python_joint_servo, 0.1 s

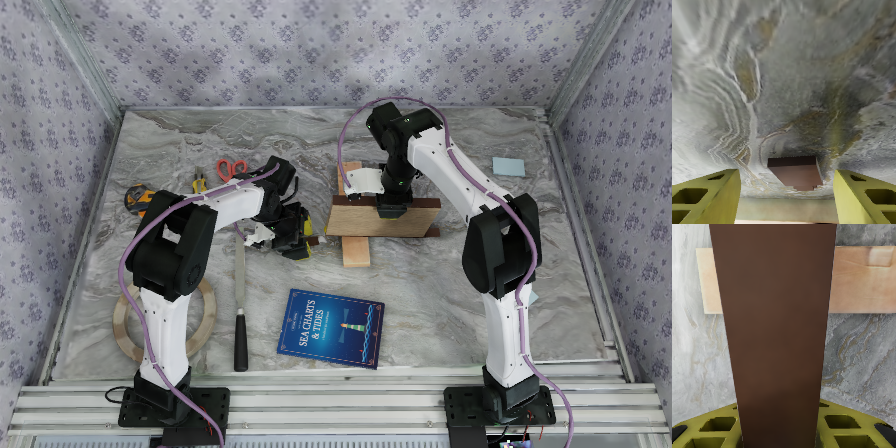R joints 25 122 112 -77 -7 -67, 374 -102 127, -1 13 -99, 100 5 0, 22. L joints -25 120 77 -35 27 -116, 351 66 14, -2 -48 -88, 100 -1 -2, 45. Camera -144 3 971, 49 0 -87, 0 -100 0
right.servo_j([0.438, 2.128, 1.952, -1.337, -0.119, -1.162])
right.gripper.move(0.022)
left.servo_j([-0.444, 2.101, 1.349, -0.613, 0.470, -2.028])
left.gripper.move(0.045)

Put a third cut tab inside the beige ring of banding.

right.gripper.move(0.000)
left.servo_j([-0.447, 2.100, 1.340, -0.598, 0.447, -2.035])
